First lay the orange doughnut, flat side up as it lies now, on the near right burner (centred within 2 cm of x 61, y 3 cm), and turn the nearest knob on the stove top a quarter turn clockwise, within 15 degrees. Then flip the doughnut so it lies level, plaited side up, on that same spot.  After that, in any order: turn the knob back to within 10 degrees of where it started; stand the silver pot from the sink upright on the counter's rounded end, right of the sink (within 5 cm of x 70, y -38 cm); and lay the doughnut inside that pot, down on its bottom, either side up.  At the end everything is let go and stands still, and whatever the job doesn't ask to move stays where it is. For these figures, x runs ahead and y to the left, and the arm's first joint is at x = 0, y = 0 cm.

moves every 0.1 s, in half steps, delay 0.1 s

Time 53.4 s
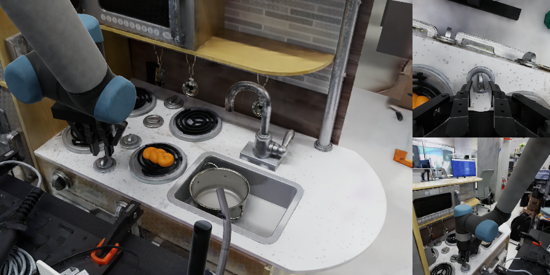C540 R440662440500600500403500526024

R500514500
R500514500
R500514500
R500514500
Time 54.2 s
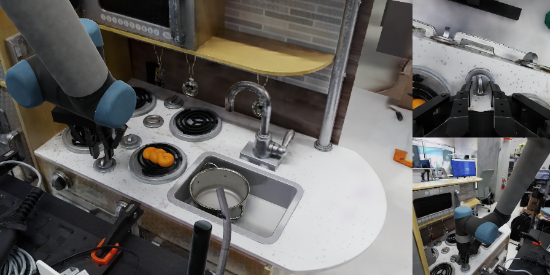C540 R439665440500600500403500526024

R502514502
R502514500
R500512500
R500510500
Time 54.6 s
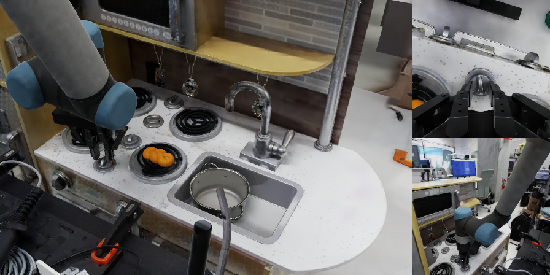C540 R439665440500600500403500526024

R500508500
R500506500
R500506500
R500506500
R502504500
hold
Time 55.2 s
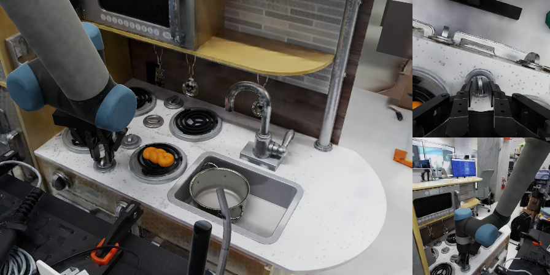C540 R439666440500600500403500526024

hold
hold
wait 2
R500498500500500500488
R500498500500500500488
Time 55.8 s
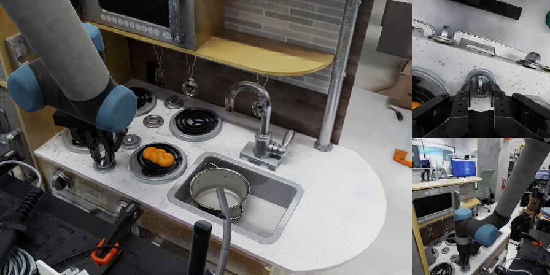C540 R439667440500600500403500526024

R500498502500500500488
hold
R502498502500454500495
R500498502500408500500
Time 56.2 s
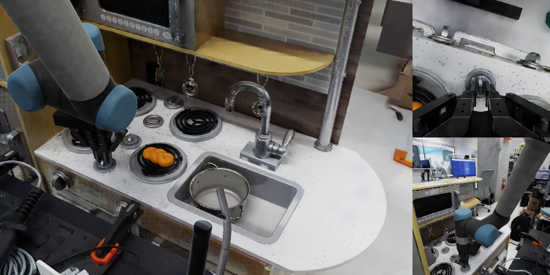C540 R439667440500600500403500525012

R500498500502364500500
R500498500502334500500
R500498500502318500500
R500498500502310500500
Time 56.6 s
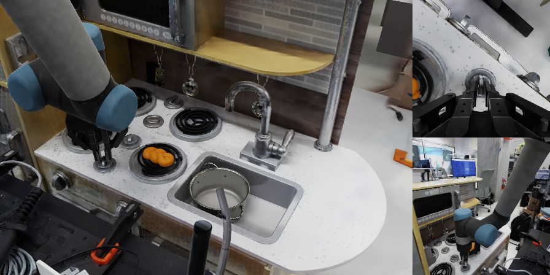C540 R439667440500600500404500471012

R500498500502304500500
R500498500502298500500
R500498500500338500500
R500498500500378500500
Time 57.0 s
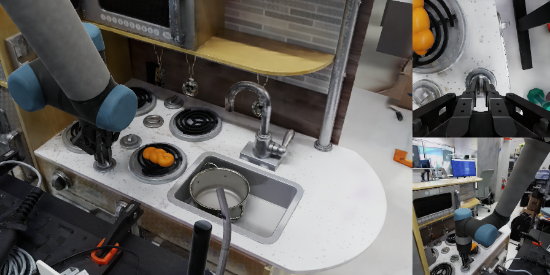C540 R439667440500600500446500416012

R500498500500418500500
R500498500500454500500
R500498502500476500500
R500498502500490500500
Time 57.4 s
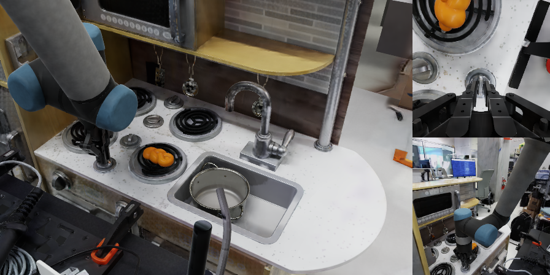C540 R439667440500600500478500402012

hold
hold
hold
R500498500502506500500
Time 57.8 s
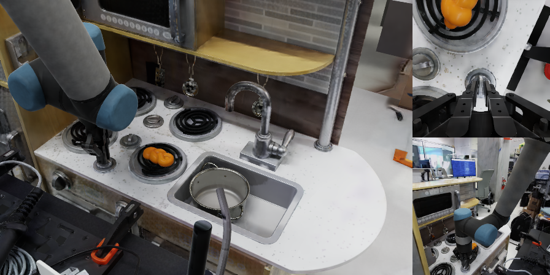C540 R439667440500600500481500402012

hold
R500498500502504500540
R498498500500502500540
R498498500500500500540
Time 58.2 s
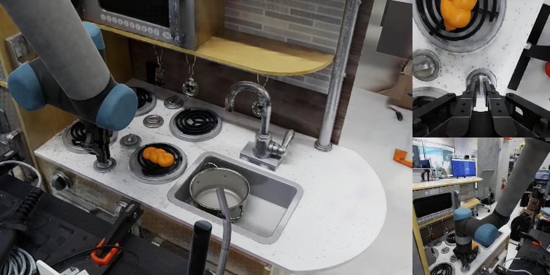C540 R440666440500600500479500402012

R498498500500500502540
R498488498500498502540
R498476498500498502527
R498466498500498502513
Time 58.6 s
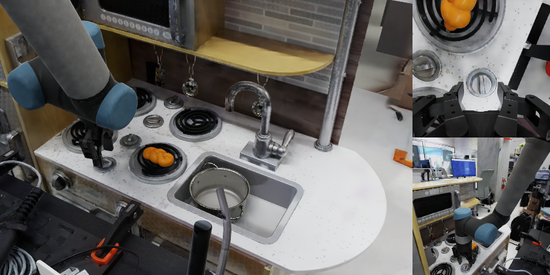C540 R440665440500600500478500402052

R498458498500498502510
R498456498500498502505
R498454498
R498466498
